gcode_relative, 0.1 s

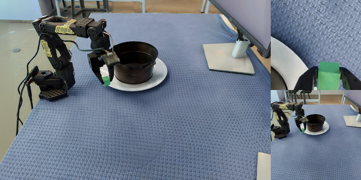R 166 -47 82, 6 -4 -100, -88 -48 -3, 19. Camera 263 -571 461, -2 78 -63, 100 1 -2

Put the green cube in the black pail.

G91 G1 X2.1 Y8.9 Z13.3 A0.1 B-2.2 C-1.8 S0.0
